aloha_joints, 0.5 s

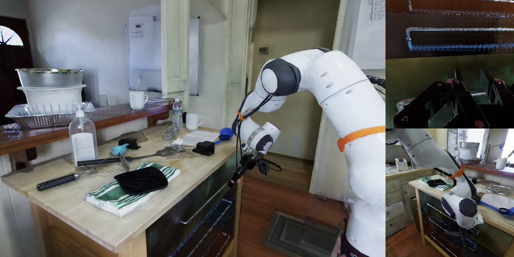R joints -12 39 -22 -113 75 138 -105, 550 -271 -142, 40 31 -87, -27 94 21, 33. Camera 26 629 430, 63 -73 -28, -75 -66 1
[-0.211, 0.688, -0.381, -1.980, 1.303, 2.400, -1.832, 0.37]

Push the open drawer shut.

[-0.196, 0.701, -0.382, -1.944, 1.283, 2.389, -1.776, 0.38]
